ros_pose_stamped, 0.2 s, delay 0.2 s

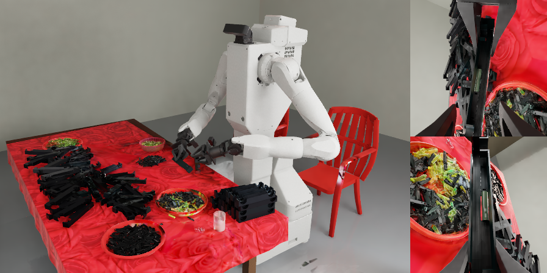R 497 -12 159, 61 72 -32, 59 -15 79, 22. L 453 86 199, 63 -67 -38, -53 -1 -85, 42. Camera 1347 1508 926, -52 -78 -34, -83 56 0
right_pose: {position: {x: 0.4972, y: -0.0119, z: 0.1592}, orientation: {x: 0.486, y: 0.651, z: 0.582, w: 0.037}}
right_gripper: {position: 0.0224}
left_pose: {position: {x: 0.4534, y: 0.0856, z: 0.1989}, orientation: {x: -0.456, y: 0.696, z: -0.546, w: 0.097}}
left_gripper: {position: 0.0420}

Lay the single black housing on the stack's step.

right_pose: {position: {x: 0.4992, y: -0.0024, z: 0.1643}, orientation: {x: 0.444, y: 0.679, z: 0.582, w: 0.044}}
right_gripper: {position: 0.0000}
left_pose: {position: {x: 0.4546, y: 0.0853, z: 0.2005}, orientation: {x: -0.455, y: 0.696, z: -0.547, w: 0.098}}
left_gripper: {position: 0.0421}
